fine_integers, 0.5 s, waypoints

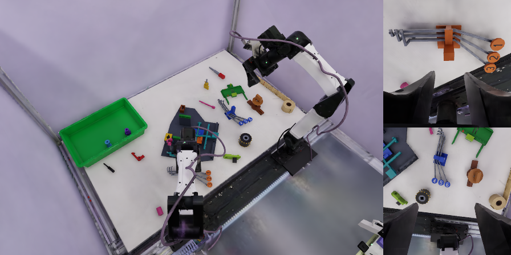R 275 -265 305, 50 7 -86, 11 -99 -1, 87. L 172 180 101, 20 -14 -97, -56 -83 0, 48. Camera -167 411 1055, 45 -33 -83, -60 -80 0
27523,-26488,30474,-29872,-1637,-8095,8740,17195,17977,10112,29175,-8857,3624,4839

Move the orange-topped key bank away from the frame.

27517,-26498,30494,-29871,-1632,-8108,8740,18213,17220,6092,29162,-8898,3667,4960
